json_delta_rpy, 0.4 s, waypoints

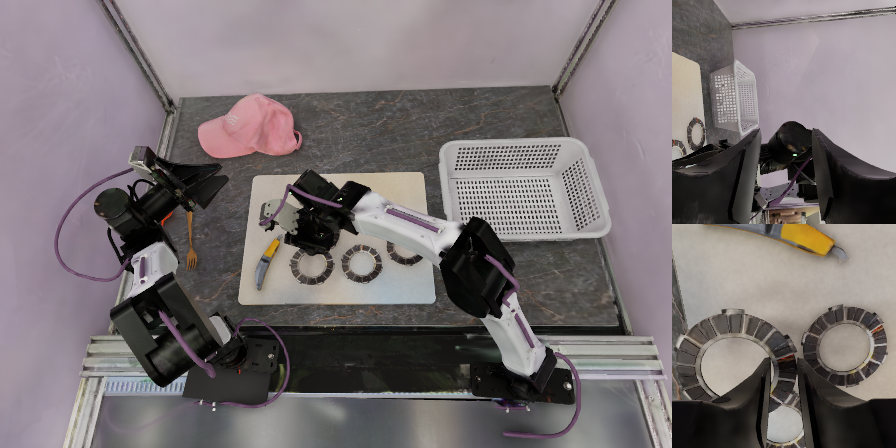R 236 159 83, -3 56 -83, 100 4 -1, 21. L 292 327 280, 80 -60 4, -7 -3 100, 40. Camera -133 5 945, 44 10 -89, 11 -99 -6

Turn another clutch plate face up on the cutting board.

{"right": {"position": {"x": -10.3, "y": 5.7, "z": -43.1}, "rotation": {"roll": -4.4, "pitch": -0.8, "yaw": 5.7}, "grip": 0.00}, "left": {"position": {"x": 0.7, "y": 1.0, "z": 1.9}, "rotation": {"roll": 0.0, "pitch": -0.1, "yaw": 0.0}}}
